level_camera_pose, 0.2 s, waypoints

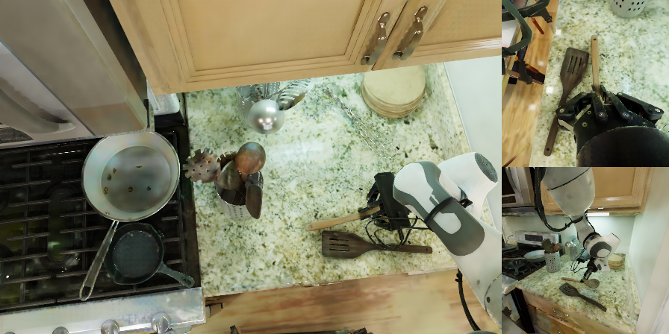R 299 1052 209, -49 87 -10, -20 0 98, 16. Camera 1104, -1 95 31, 100 1 0
R575763302451587490480500598016

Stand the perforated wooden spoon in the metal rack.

R562753312471596495506507600001
